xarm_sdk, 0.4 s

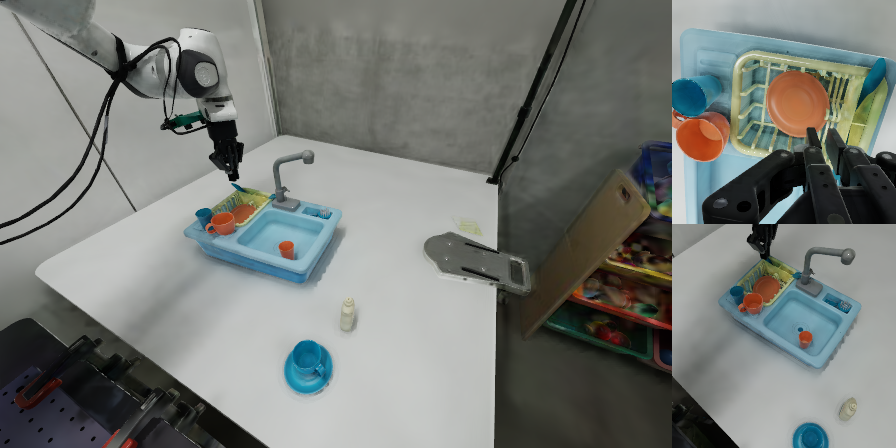R 694 178 198, -8 -3 -100, 98 20 -8, 14. Camera 212 -390 564, 70 34 -63, 43 -90 0
arm.set_servo_cartesian([694.1, 178.3, 197.6, -175.3, 0.9, 101.6])
arm.set_gripper_position(134)

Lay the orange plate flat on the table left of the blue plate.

arm.set_servo_cartesian([705.9, 193.2, 140.3, -175.7, 6.7, 119.5])
arm.set_gripper_position(240)
